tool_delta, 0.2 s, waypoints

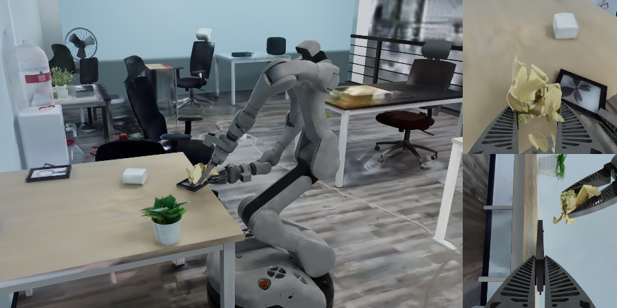R -112 839 1919, -85 0 -52, 0 -100 0, 15. L -134 752 1750, -55 83 7, 11 -2 99, 80. Base. Camera 846, 0 34 94, 100 0 0

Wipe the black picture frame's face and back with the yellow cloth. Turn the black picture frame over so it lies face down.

R500500500500500500485 L511526510496501505496 B500500500
